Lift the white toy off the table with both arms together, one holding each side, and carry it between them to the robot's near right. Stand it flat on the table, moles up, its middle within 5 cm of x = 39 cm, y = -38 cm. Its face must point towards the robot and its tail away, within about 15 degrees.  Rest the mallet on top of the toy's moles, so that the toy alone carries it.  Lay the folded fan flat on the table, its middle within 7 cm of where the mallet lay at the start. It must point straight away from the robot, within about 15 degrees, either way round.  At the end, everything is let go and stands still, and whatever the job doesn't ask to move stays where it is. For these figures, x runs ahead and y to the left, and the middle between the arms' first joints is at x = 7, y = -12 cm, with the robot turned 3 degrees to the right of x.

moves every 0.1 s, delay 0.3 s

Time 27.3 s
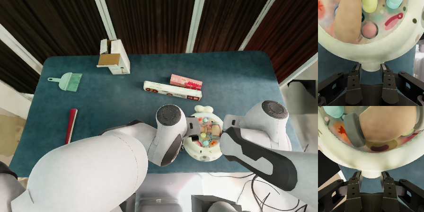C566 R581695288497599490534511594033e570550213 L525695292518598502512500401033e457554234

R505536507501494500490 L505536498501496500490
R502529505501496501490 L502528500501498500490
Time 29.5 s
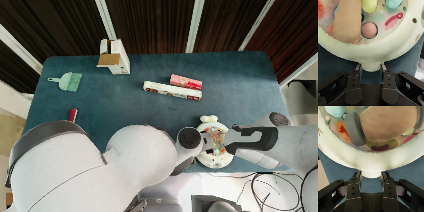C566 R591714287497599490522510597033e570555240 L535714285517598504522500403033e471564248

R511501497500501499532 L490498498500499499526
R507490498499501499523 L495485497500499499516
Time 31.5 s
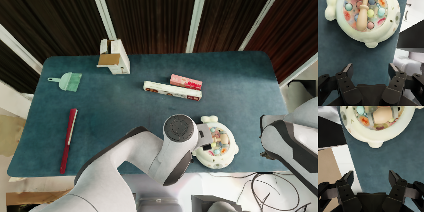C566 R602679285498599489522511597066e572552196 L524679283517598504522500403067e448550213

hold
hold
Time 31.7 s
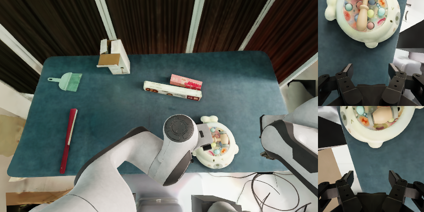C566 R602679285498599489522511597066e572552196 L525679283517598504522500403067e448550213

hold
hold
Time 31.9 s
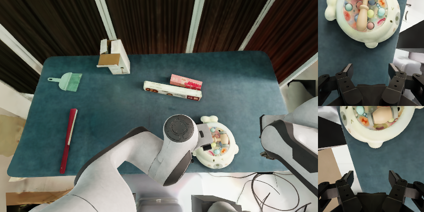C566 R602679285498599489522511597066e572552196 L525679283517598504522500403067e448550213

hold
hold
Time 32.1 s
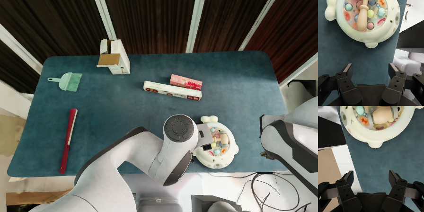C566 R602679285498599489522511597066e572552196 L525679283517598504522500403067e448550213

hold
hold
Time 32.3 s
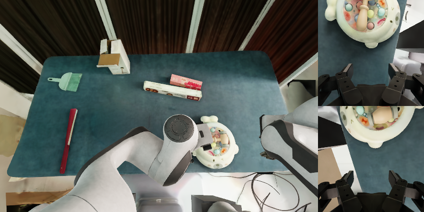C566 R602679285498599489522511597066e572552196 L525679283517598504523500403067e448550213

hold
hold
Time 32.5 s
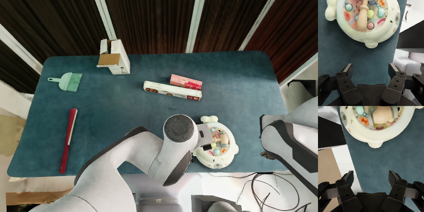C566 R602679285498599489522511597066e572552196 L525679283517598504523500403067e448550213

done
